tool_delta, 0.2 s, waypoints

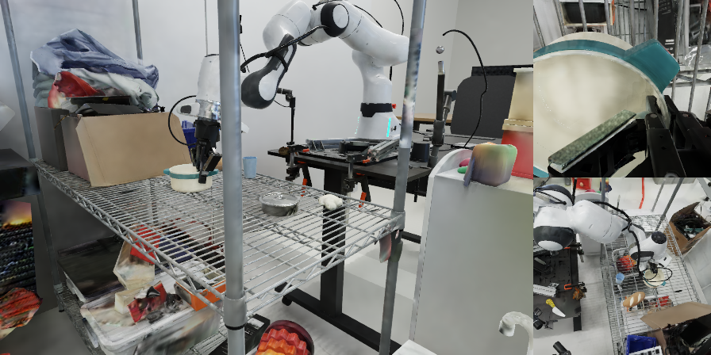R -186 252 944, -15 98 -14, 65 -1 -76, 4. Camera 293, 0 25 97, 100 0 0

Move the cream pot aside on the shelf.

R499500501501500500496
